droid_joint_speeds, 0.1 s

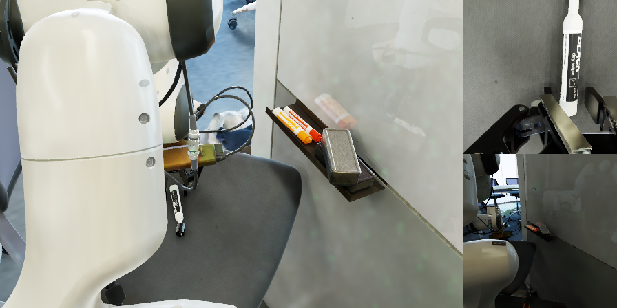R joints 27 32 -4 -120 3 153 -12, 525 224 -18, -1 0 -100, -54 84 1, 40. Camera -151 -167 765, 70 27 -66, 36 -93 0

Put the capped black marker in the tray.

[0.03, 0.05, -0.03, 0.15, -0.03, -0.20, 0.04, 0.55]
